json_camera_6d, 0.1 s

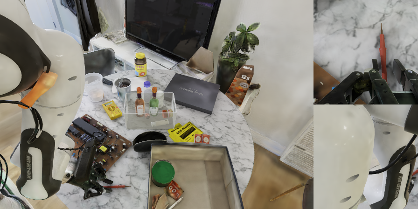R -187 319 724, 65 54 53, 3 68 -73, 30. Camera 745, 3 -73 -68
{"arm": {"position": [-0.187, 0.319, 0.724], "rotation": [0.756, -0.494, -0.430, 0.026, 0.679, -0.734], "gripper": 0.030}}

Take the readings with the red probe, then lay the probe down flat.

{"arm": {"position": [-0.188, 0.320, 0.726], "rotation": [0.761, -0.490, -0.425, 0.026, 0.678, -0.735], "gripper": 0.000}}
